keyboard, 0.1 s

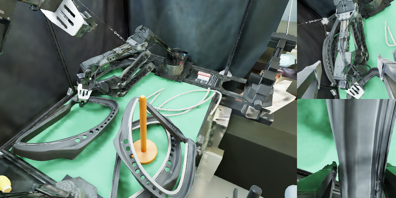R -342 666 692, -25 97 3, 9 6 -99, 44. L -171 175 508, 30 47 83, 69 50 -53, 67. Camera 723, 0 68 73, 100 -1 0

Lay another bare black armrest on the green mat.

R> f2 x44
